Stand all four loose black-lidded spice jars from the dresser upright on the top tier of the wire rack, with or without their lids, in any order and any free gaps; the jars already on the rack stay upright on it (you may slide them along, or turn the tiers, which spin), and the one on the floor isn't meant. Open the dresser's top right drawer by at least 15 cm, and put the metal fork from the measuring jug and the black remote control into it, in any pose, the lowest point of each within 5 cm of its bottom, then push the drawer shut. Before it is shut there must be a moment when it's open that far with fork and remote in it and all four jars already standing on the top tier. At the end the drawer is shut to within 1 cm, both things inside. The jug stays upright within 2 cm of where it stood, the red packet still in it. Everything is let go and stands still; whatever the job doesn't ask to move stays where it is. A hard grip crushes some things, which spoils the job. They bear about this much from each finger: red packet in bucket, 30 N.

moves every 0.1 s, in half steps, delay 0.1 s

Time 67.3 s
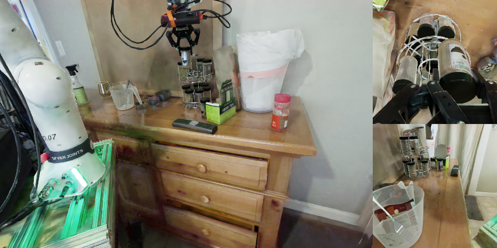C527 R496524461504593538401499513044e398440367

R509524551495510497490
R512520545497510495490
R513520536496508493490
R515520527498506492490
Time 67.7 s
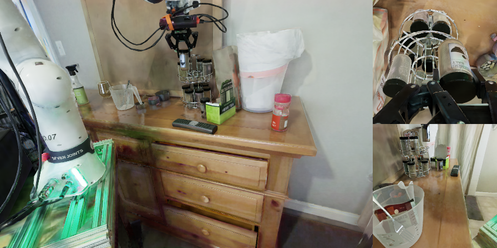C527 R494527466503593536401497515044e400440370

R516522523498506492490
R515522519498506494490
R513524519498506494490
R509526520498506494490
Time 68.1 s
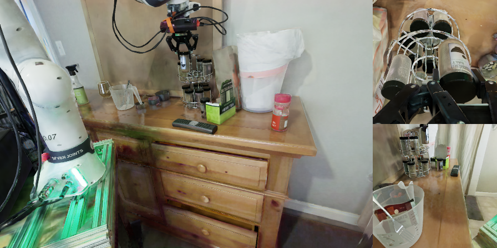C527 R495529467503593536401497516044e401440371

R509520518498506494490
R506516517498504494490
R508510514500504494490
R508508514500504492490
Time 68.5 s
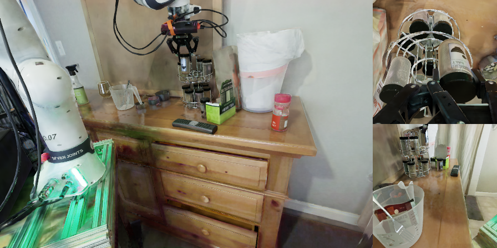C527 R495531468503594535401497516044e403440372

R508506514500504492490
R507506513500504494490
R504508509498504494490
R503506505
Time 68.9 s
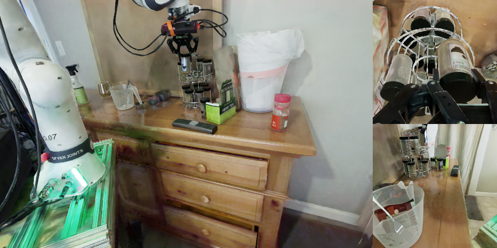C527 R496531469504593536401498517044e403440373

R502504501
hold
hold
hold
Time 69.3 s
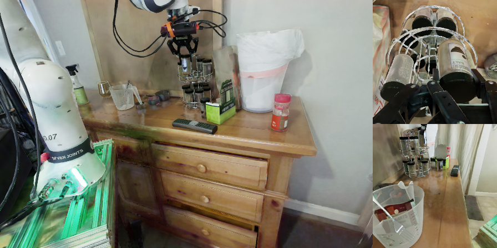C527 R496532470506593535402500518044e403440373

hold
R499508498
R499516498
R499528498
R499534498
R500532500
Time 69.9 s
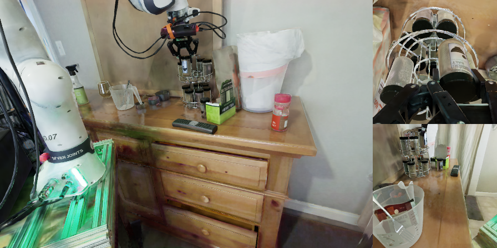C527 R496534470507594535402500518044e403440373

R501530502
R499526502
R497524503
R497522505
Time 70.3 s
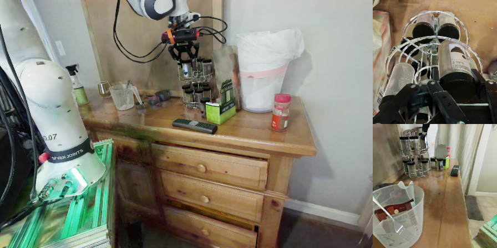C527 R496538469508594534402501519044e404440374

R495522505
R495520505
R495514505
R495508505
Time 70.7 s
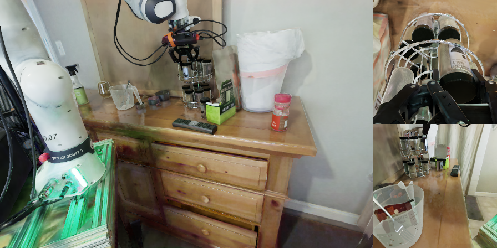C527 R496541469508594533402501520044e405440375

R495504505
R495502503
R495502503
R497504503
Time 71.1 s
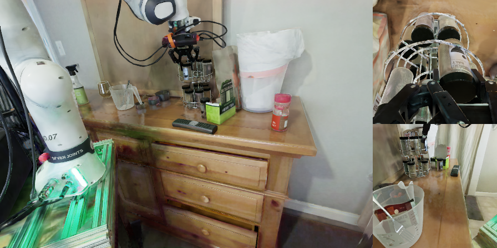C527 R496542469508594534402501519044e406440376

R498504501
hold
hold
hold
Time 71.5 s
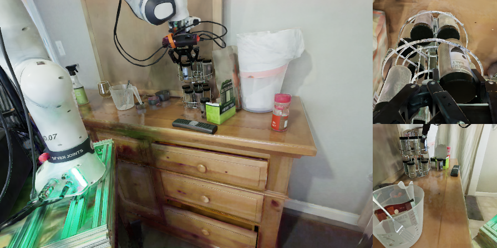C527 R496542470507593535402500518044e406440376

R499504498500500500514
R499504498500500500510
R499504498500500500510
hold
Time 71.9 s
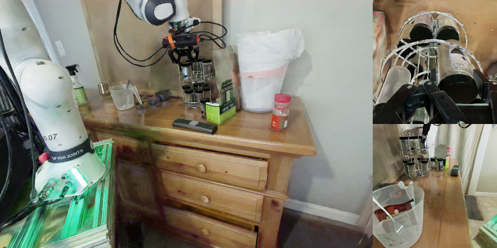C527 R496542470506593535402500518050e406440376

R505494503
R505490503
R503490503
R502492501
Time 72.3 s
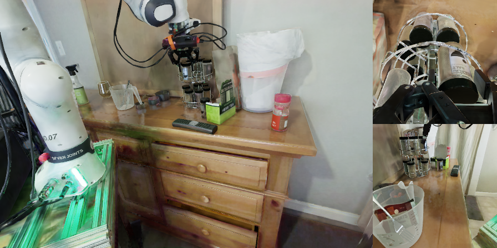C527 R496543469506594535402500518054e406440376

R502492501
R501492502
R500494500
R498466499
R498438499
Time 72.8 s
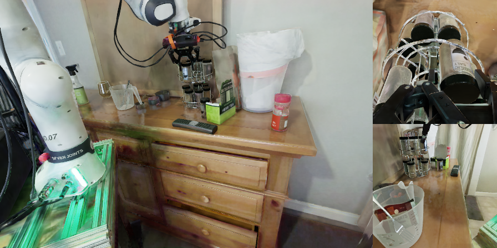C527 R496542470507593535402501518054e406440376

R496426478494492502500
R494424454490482501500
R500456421483470498506
R504488398479462497506
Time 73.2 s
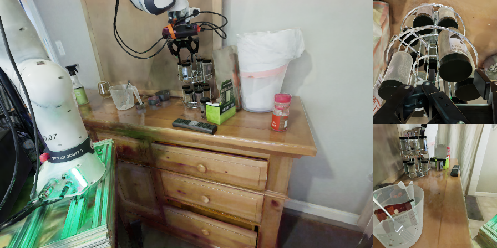C527 R496533470506593536401501514054e404440373

R504508412481470499500
R511524415481466499500
R512532412479460497500
R519538414476454496500
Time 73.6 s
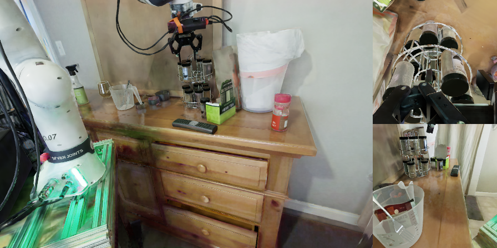C527 R498531458502595531400503495060e402440370

R527540421474452494500
R534544433474452494500
R541544442474450496500
R549546450472450497500
